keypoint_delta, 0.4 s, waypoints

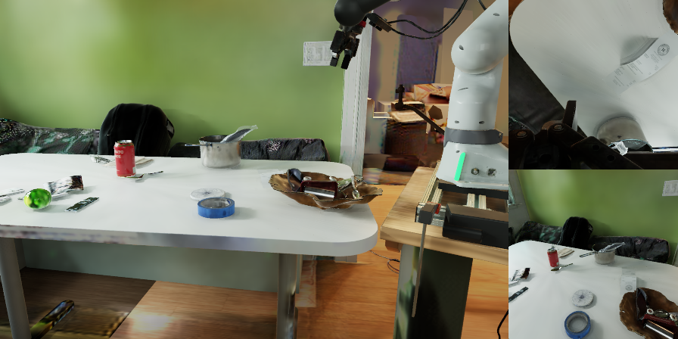R 275 -13 1261, -25 97 7, -58 -9 -81, 89. Camera 352, 0 25 97, 100 0 0

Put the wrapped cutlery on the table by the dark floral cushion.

R341558573493497505526507484
